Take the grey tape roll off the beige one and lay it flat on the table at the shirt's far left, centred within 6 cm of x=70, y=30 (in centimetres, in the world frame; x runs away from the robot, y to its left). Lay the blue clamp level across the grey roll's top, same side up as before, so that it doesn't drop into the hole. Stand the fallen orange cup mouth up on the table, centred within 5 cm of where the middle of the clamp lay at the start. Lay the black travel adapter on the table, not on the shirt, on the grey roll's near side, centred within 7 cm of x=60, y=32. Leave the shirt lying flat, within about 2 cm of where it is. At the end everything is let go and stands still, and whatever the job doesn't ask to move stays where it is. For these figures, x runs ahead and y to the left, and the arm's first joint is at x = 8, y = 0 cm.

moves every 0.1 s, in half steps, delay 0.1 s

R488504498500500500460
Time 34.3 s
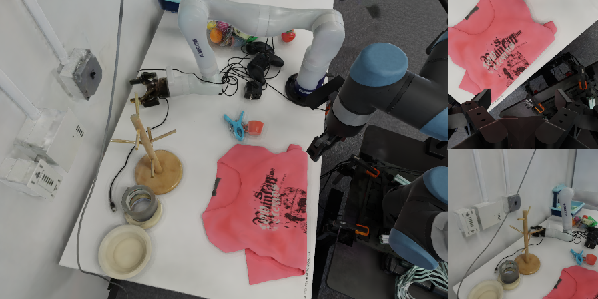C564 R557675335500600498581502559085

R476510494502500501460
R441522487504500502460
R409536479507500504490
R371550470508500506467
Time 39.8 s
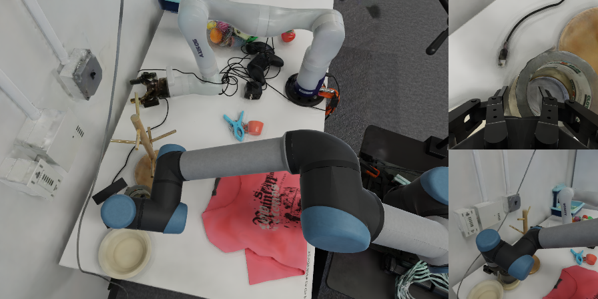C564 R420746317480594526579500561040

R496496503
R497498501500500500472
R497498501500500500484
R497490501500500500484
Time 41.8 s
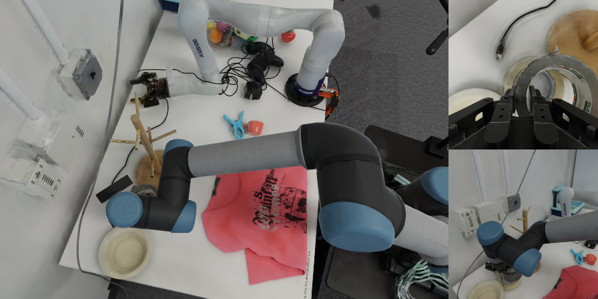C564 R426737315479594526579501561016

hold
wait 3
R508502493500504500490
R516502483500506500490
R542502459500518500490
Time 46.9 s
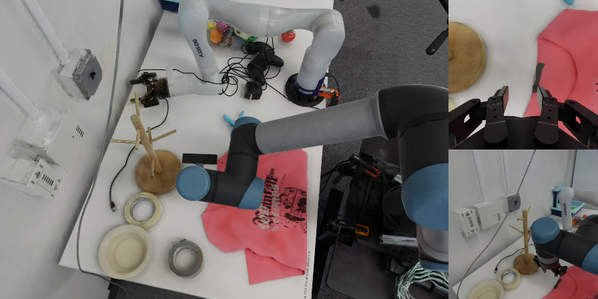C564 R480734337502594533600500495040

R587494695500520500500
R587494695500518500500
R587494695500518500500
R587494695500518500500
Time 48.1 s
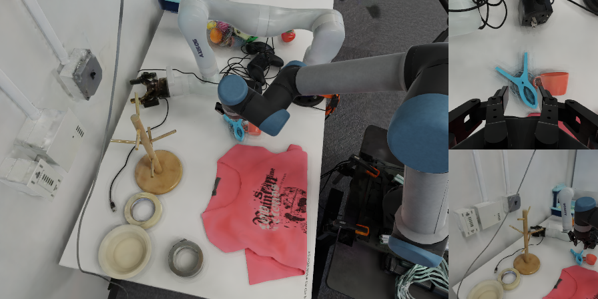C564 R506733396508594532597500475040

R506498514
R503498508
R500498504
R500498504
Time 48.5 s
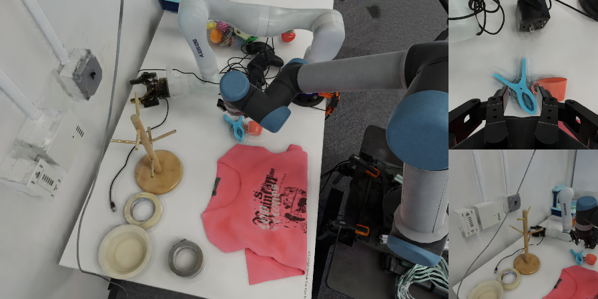C564 R507733398509594532597500474040

hold
hold
hold
hold
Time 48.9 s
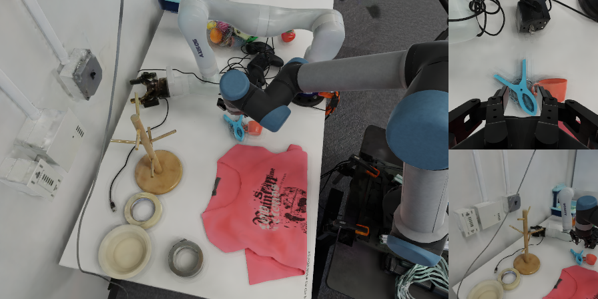C564 R507732399509594532597500474040

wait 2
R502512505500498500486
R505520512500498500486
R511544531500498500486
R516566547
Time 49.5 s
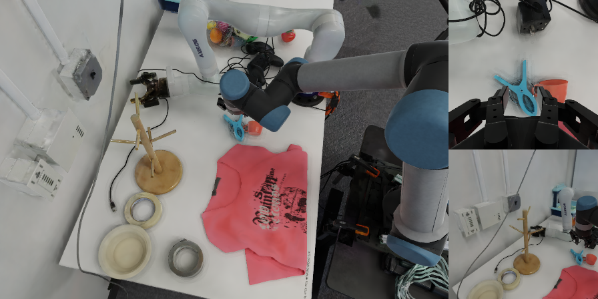C564 R507733400508594533597500475034

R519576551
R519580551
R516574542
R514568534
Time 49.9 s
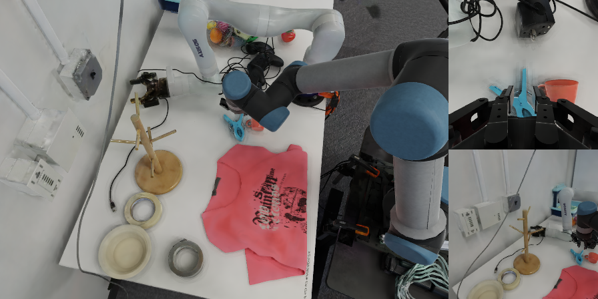C564 R509741406508594533597500475026

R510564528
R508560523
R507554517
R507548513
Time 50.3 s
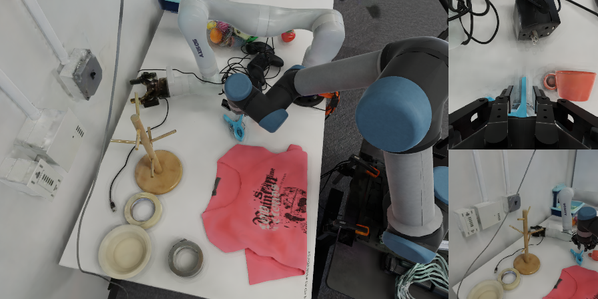C564 R510748410508594533597500475026

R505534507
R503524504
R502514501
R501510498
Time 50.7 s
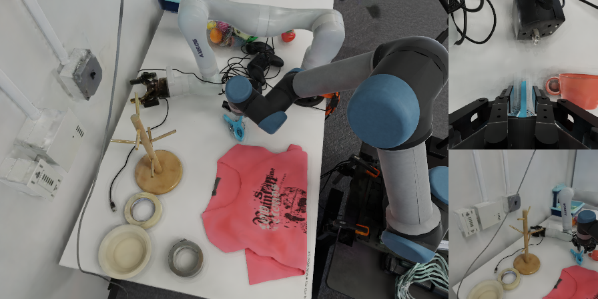C564 R510752411508594533597500475026

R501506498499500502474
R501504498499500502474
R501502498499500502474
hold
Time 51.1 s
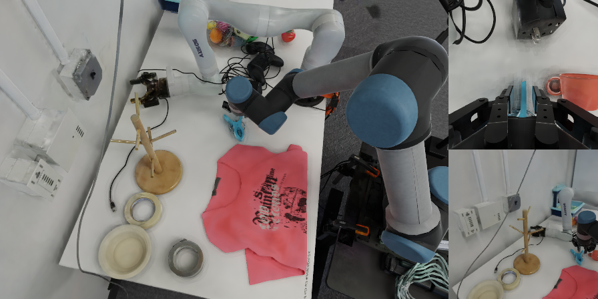C564 R510753411508594533597500475020

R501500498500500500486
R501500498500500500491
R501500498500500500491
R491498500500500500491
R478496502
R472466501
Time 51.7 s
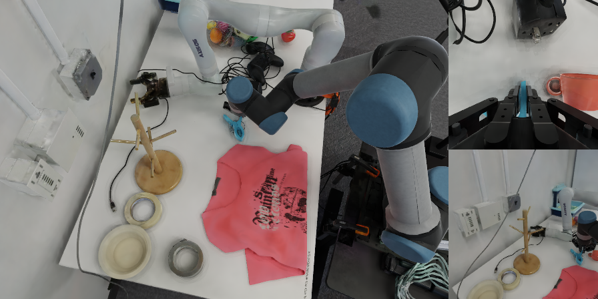C564 R510753411507594533597501475008

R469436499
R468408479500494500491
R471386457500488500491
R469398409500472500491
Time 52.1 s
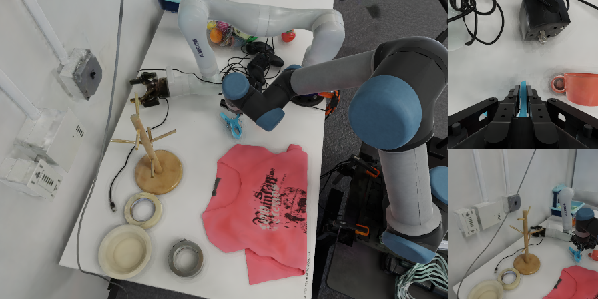C564 R507748411508594532597501476008

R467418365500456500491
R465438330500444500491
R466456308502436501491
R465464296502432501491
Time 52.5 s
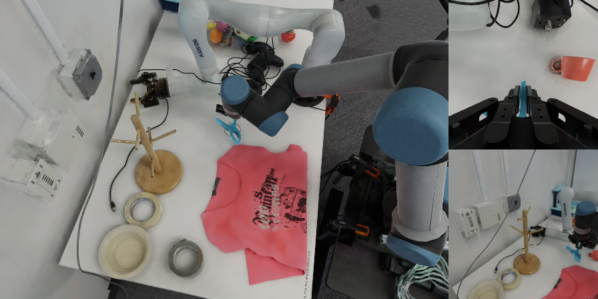C564 R503737394502594533600500494008

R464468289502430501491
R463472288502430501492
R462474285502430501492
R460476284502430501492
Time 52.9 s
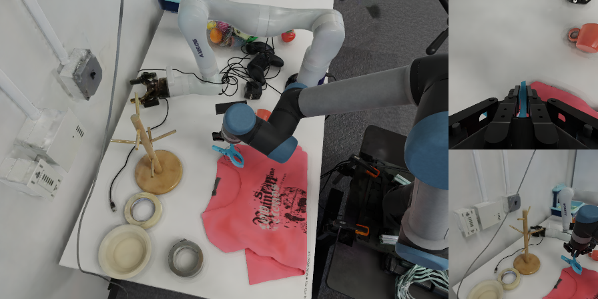C564 R499735373493594532598500519008

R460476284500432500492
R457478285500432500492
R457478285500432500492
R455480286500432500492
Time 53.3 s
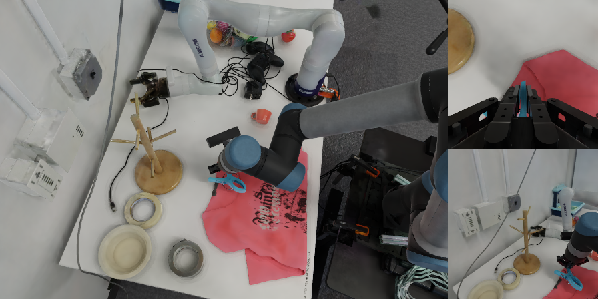C564 R494733347485594529589500546008

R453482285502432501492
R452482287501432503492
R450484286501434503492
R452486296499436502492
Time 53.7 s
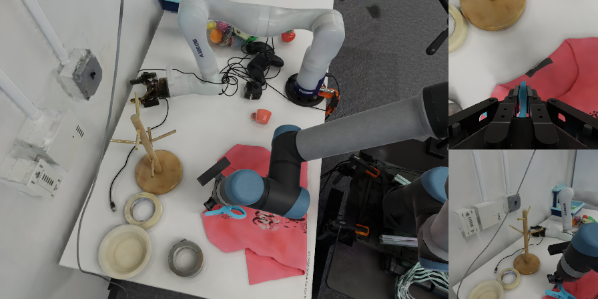C564 R489731322477594524573500569008

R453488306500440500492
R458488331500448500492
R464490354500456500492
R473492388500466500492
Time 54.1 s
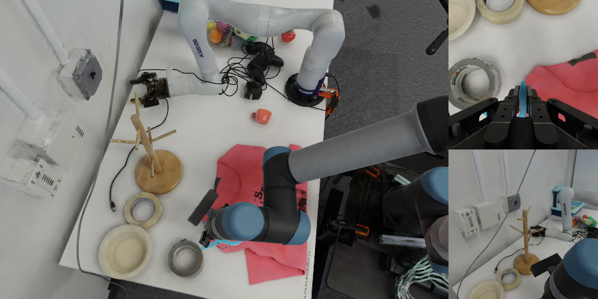C564 R484730299472594517553501585008

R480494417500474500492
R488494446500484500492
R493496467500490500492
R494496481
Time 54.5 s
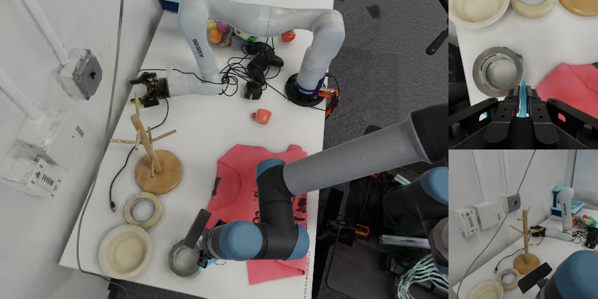C564 R481730288470594513543501591008

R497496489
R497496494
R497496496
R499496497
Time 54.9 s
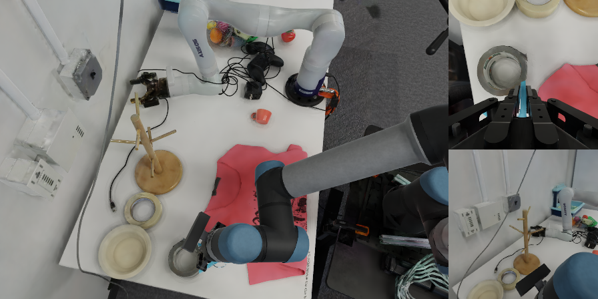C564 R481730287470594513542501591008

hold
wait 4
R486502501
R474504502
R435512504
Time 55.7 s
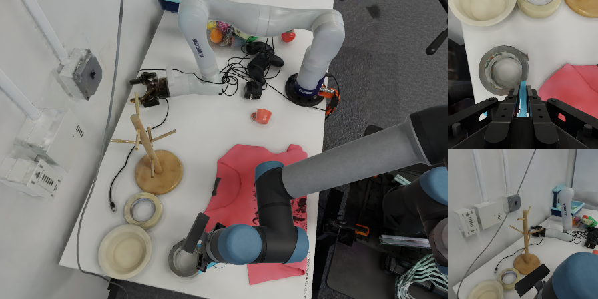C564 R480729287470594513541501591008

R400522506
R374528508
R357532510
R382542510
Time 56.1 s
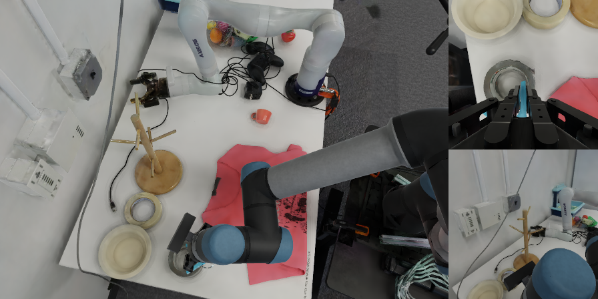C564 R470731287469594513541501591008

R412552508
R447552506
R470550505
R485536503
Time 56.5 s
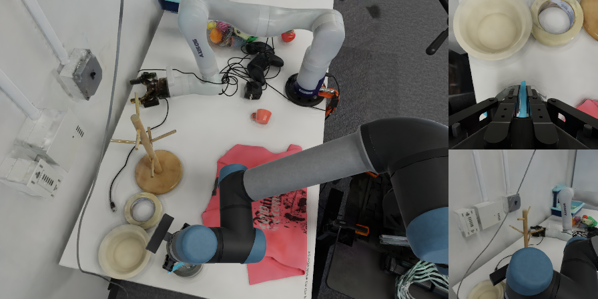C564 R458736287469594513541501591008

R492526503
R496516503
R498510504
R498506504
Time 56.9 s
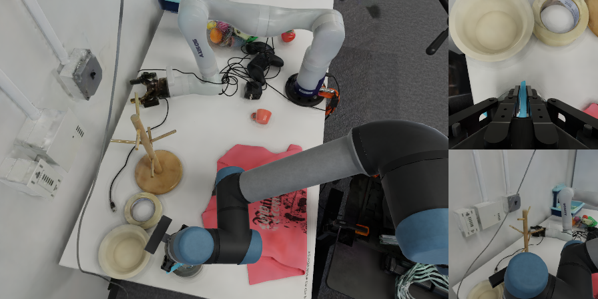C564 R457739288470594513541501591008

R498506504
R499504502
hold
hold
hold
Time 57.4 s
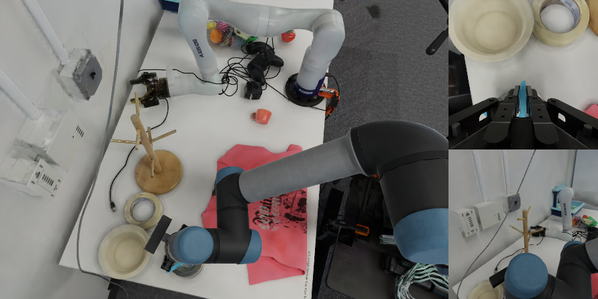C564 R457740288470594513541501591008

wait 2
R500498500502500501518
R500498500502500501518
R500498500500500500518
R500500500500500500518
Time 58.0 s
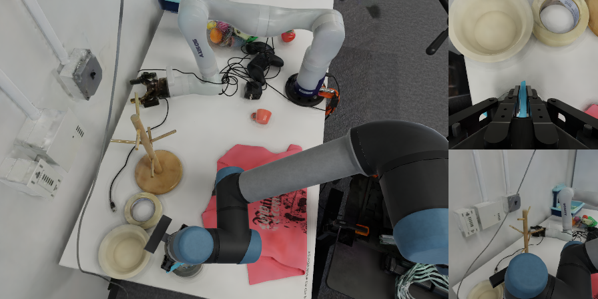C564 R457740288469594513541501591012

R503488499500500500510
R503474499
R508444502
R512416507500504500500
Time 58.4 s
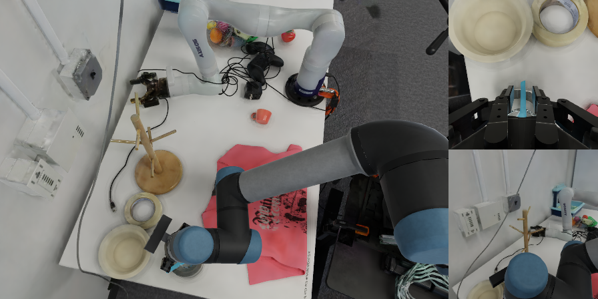C564 R457739288470594513541501591026

R538418545496516500540
R560428584493528501540
R584452623490540502540
R603474652487548502540
